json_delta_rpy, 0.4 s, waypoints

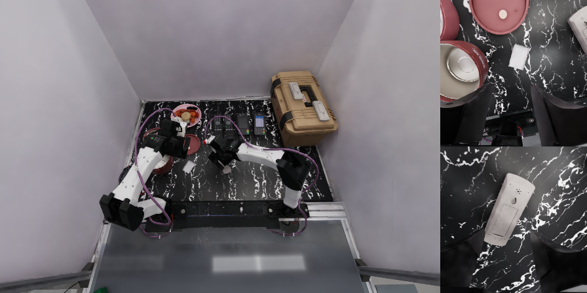R 252 8 61, 37 23 -90, 75 -65 14, 68. L 239 227 181, 48 -12 -87, -26 -96 -1, 60. Camera -179 32 952, 50 0 -86, -1 -100 0

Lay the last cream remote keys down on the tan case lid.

{"right": {"position": {"x": 10.9, "y": 5.5, "z": 13.2}, "rotation": {"roll": 15.6, "pitch": -5.3, "yaw": -21.6}}, "left": {"position": {"x": 0.1, "y": 0.0, "z": 0.4}, "rotation": {"roll": 0.2, "pitch": 0.1, "yaw": 0.4}}}
